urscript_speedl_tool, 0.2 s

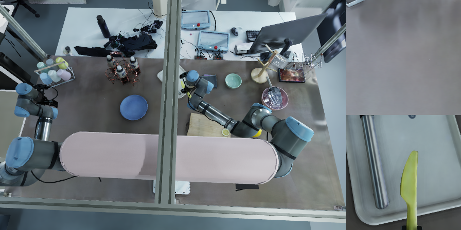R 102 1539 781, -6 99 12, 89 0 45, 18. L -901 1413 601, -3 100 5, 100 3 0, 88. Camera 1608, -1 94 35, 100 1 0

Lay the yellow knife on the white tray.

speedl(in_tool([0.143, -0.004, 0.021, 0.07, 0.01, -0.32]), a=5) # right
rq_move(254) # right
speedl(in_tool([0.000, 0.000, 0.000, 0.00, 0.00, 0.00]), a=5) # left
rq_move(0) # left
